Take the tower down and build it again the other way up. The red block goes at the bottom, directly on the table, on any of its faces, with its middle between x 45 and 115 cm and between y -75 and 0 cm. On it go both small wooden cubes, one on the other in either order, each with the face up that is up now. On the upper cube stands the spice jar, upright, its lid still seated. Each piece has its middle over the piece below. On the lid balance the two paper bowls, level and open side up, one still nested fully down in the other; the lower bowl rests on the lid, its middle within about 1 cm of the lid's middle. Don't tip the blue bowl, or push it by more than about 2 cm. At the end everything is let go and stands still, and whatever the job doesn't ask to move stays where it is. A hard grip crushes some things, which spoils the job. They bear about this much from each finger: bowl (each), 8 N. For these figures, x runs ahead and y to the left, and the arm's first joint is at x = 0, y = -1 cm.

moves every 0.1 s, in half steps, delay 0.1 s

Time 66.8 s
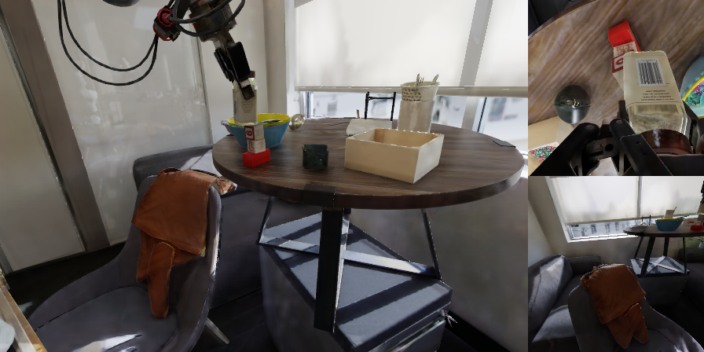C522 R491511391534593515465497594045e372444311

R528484486498502490490
R526488486496502489490
R526488486495502491490
R525488485495504491490
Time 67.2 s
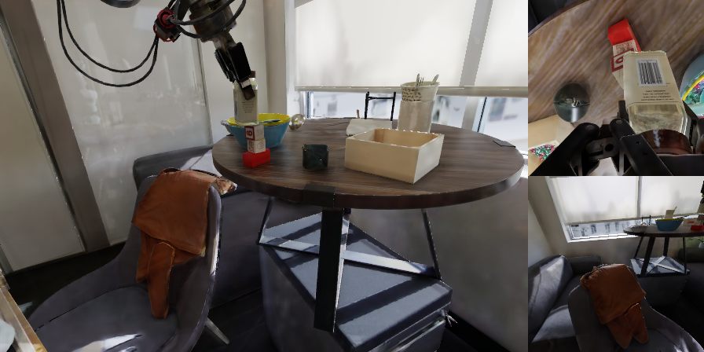C522 R491511391535592516465497594045e372444311

R525488485495504491490
R525488485495504491490
R525488485494504493490
R525488485494504493490
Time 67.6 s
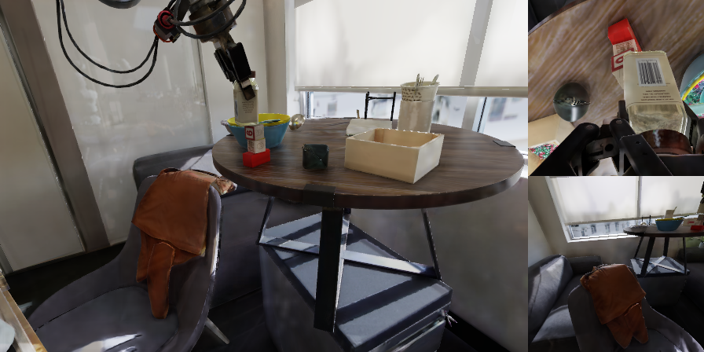C522 R492511391535592516465497594045e372444310

R523488488496504494490
R519488493498504495490
R515488500
R511488505
